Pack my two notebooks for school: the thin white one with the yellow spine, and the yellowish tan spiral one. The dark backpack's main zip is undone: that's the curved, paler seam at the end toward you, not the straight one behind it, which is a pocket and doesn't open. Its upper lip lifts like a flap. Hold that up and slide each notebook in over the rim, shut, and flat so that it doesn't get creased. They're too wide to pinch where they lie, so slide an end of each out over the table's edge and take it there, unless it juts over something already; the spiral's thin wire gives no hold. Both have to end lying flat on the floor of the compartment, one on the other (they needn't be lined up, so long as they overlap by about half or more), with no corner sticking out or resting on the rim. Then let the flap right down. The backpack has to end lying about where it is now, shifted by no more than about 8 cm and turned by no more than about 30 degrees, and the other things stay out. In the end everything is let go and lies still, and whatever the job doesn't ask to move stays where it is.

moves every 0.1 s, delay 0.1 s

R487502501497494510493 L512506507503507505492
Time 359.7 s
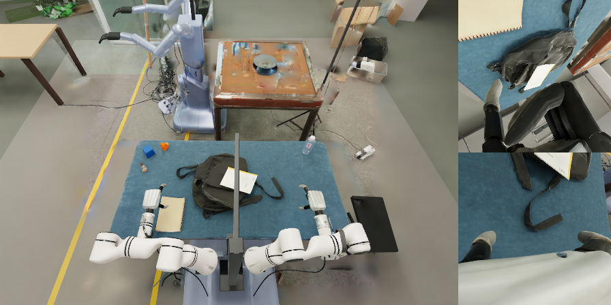C555 R597795381453577544504452588100e621727307 L411797383562564545485453587098e381730305

R474505502494488520493 L525512515507514509492
R467508502489484524490 L541518518509520511486
R463509501485482527492 L548521517511523513489
R464509499483482526490 L554520513511524513486
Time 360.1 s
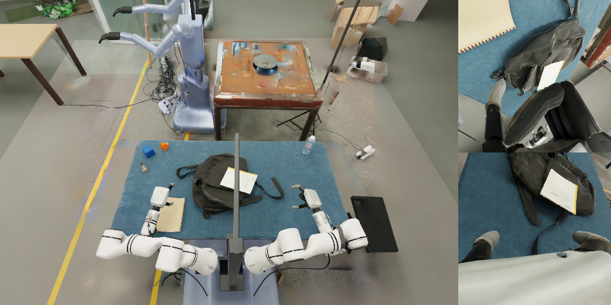C555 R584796382419556520501468595088e620729314 L424804390561569538516442580082e384739313

R465509498481483526493 L555519510511524513489
R468509497477484524490 L555519505511524512488
R470509497475484522493 L555519501511523511492
R473509498473486520491 L556518497511523510500
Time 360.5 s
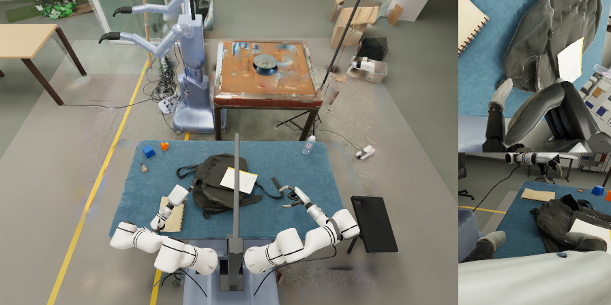C555 R570798381403518486485499599073e616733325 L446812393559575529552437558062e391751323

R475510498471487518493 L556518494512523510500
R477511500469488515490 L544514493510519508500
R478512501467489512493 L533510492507514506500
R480514504465492508490 L516505496503507503500
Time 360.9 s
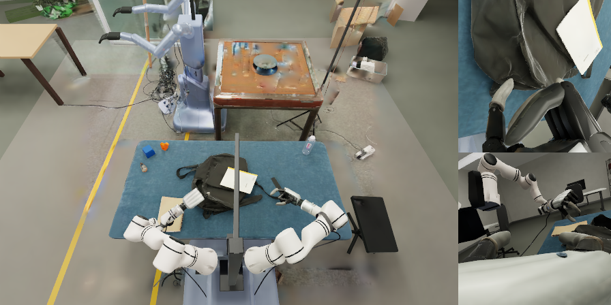C555 R560801381406480471465538586058e609737337 L464818391556579525572438532062e398757331

R481516506464493505493 L506502498
R483518510464497500492
R483520512464498496494
R486523518464502492500
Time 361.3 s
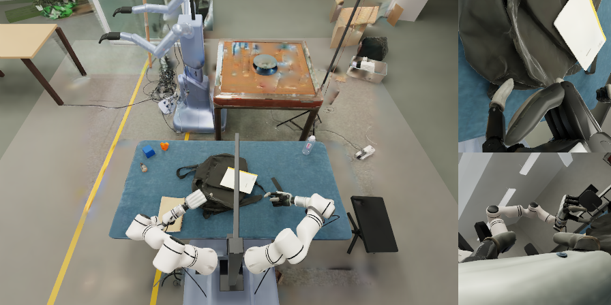C555 R554807386409463484461573556046e600739347 L465818390556579524573439531062e400758332

R486526520467505488500
R489527525470510483500
R490527529472512479500
R493524537479517476500
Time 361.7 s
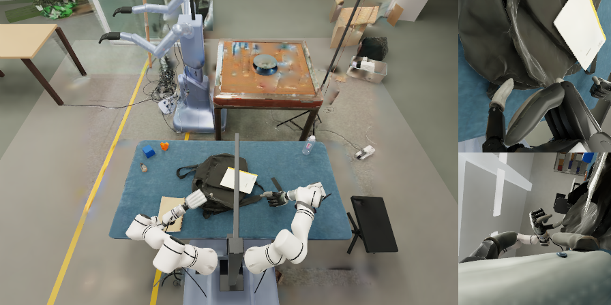C555 R549819398403484518486599509044e584735357 L466818390557579524573439531062e400758332

R493523542485520474500
R496514539491519478500
R495508532497515483500
R498505516499508491500
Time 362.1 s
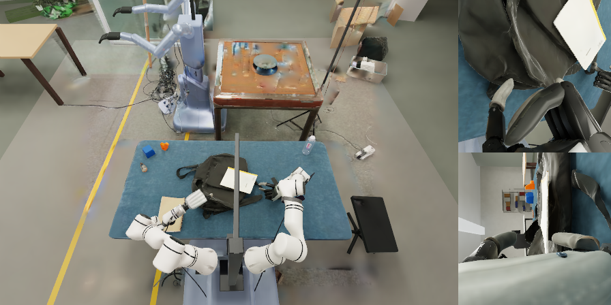C555 R547825413412516544514599494044e569728364 L466818390557579523573439531062e400758332

R498502502500500497500
R502502498
hold
hold
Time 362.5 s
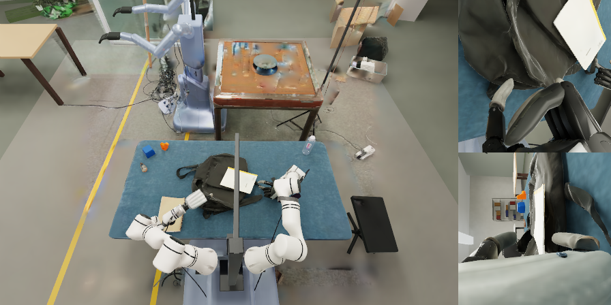C555 R547826416414520547519598493044e564727364 L466818390557579523573439531062e401759332

hold
R490508504 L505510506
R480515508 L509520513500499500500
R475514509 L511518514
R476510509 L509512513501498500500
R480507507 L506505512
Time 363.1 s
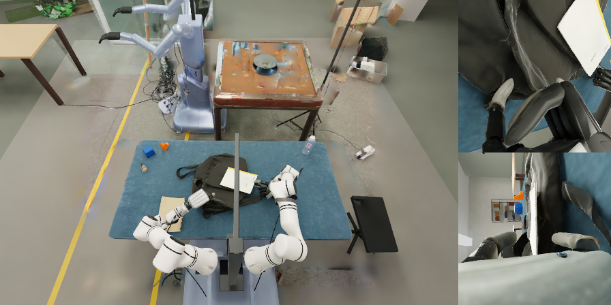C555 R540831419415521548520598493044e561732364 L469825394556579524573439531062e406765333

R484505504 L506502511
R492503501500499500460 L503500508500500500460
R497501500500499500460 L501500503500500500460
R499500500500500500493 L499499501500500500470
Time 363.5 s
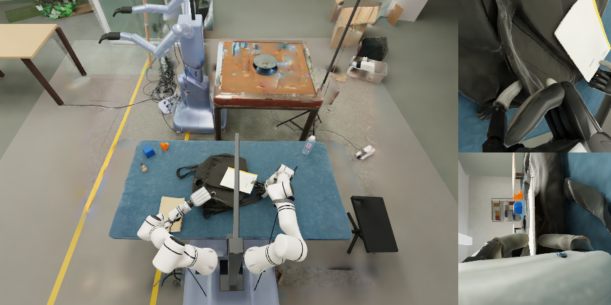C555 R535832421414520547520598493002e559735364 L470826398556579524573439532018e409767334

L500499500500500500484
hold
hold
hold
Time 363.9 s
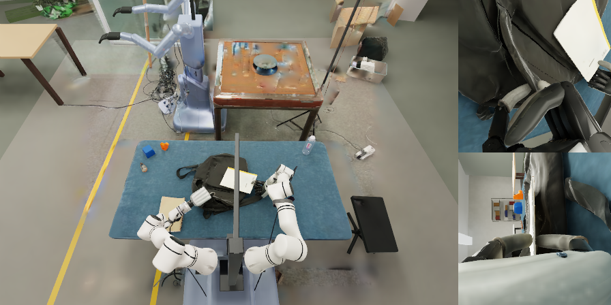C555 R534832421414520547520598493002e559735364 L470826398556579524572439532007e409767334

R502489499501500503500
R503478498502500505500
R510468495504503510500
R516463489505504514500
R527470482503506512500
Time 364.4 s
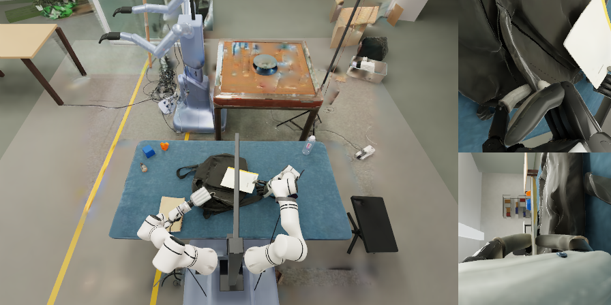C555 R538822416412507547507600498002e565726364 L470825398556579524572439532007e409767334

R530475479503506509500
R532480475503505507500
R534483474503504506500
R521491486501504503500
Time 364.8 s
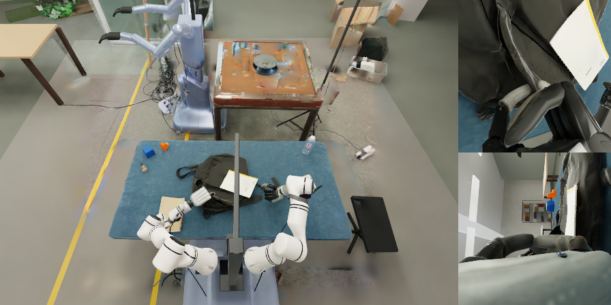C555 R551813405414496550497600503000e577717361 L470825398556579524572439532006e409767334

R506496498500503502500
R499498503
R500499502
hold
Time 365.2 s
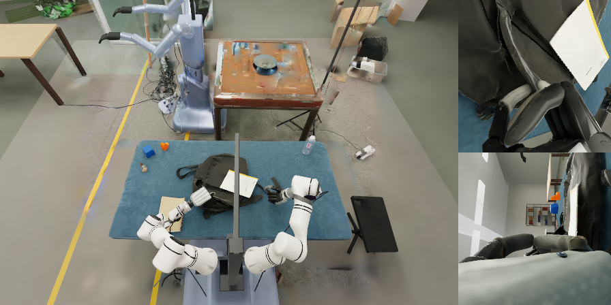C555 R552813404415495552495600503000e580716359 L470825398556579524572439532006e409767334

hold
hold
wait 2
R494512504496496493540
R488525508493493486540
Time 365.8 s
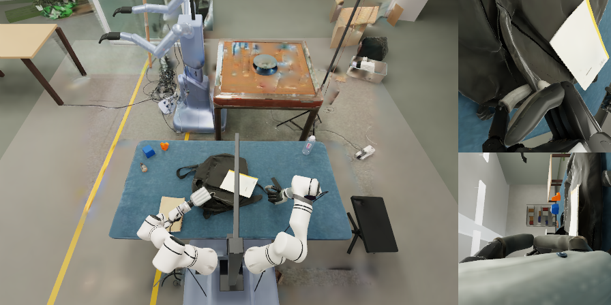C555 R552813405415497552497600501006e579717360 L470825398556579524572439532006e409767334

R483528510494490485524
R484529509493491486507
R481524508496494491505
R478520507499496496500
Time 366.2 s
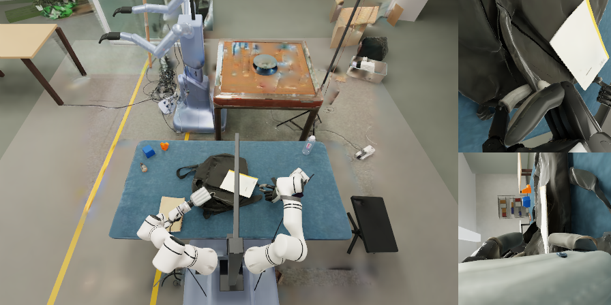C555 R545825410412518543517598492033e565724364 L470825398556579524572439532006e409767334

R480515508
R480510509
R482507508
R484505506
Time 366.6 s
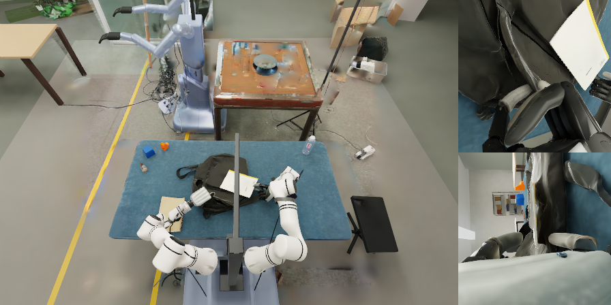C555 R538830413412520543518598491033e560729365 L470825398556579524572439532006e409767334

R489503504
R493503503
R497502501
hold
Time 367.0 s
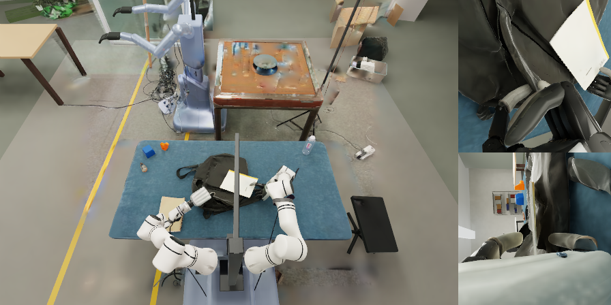C555 R533831415411520542518598492033e558732365 L470825398556579524572439532006e409767334

hold
hold
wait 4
R500500500500500500462
R500500500500500500462
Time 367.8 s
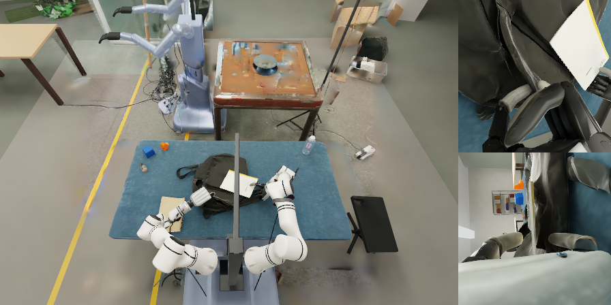C555 R533831415411520542518598492011e558732365 L470825398556579524572439532006e409767334

R500500500500500500492
hold
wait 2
R500493500501500502500
R500486500502500504500
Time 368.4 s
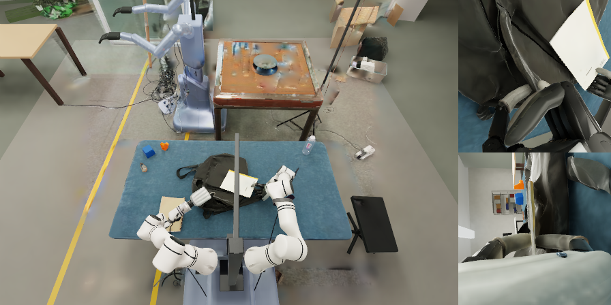C555 R533831414411519541518598492003e559731365 L470825398556579524572439532006e409767334

R500478503504501508500
R500474504505501511500
R502484504503502507500
R501494503501502503500
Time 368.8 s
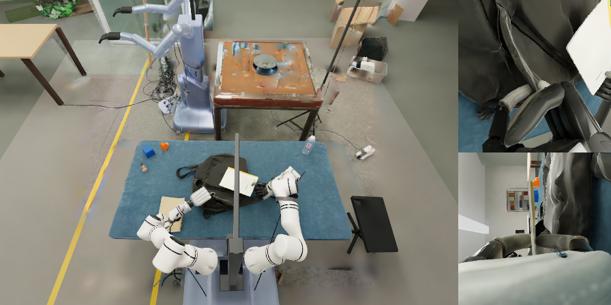C555 R534823414410508542507600497003e562727364 L470825398556579524572439532006e409767334

R499497502
R500498502
R500498502
R500498502
R501499502
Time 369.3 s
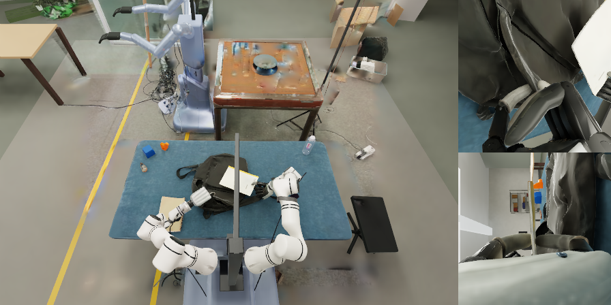C555 R533823414410507542506600497003e563727364 L470825398556579524572439532006e409767334

R500499501
hold
hold
hold
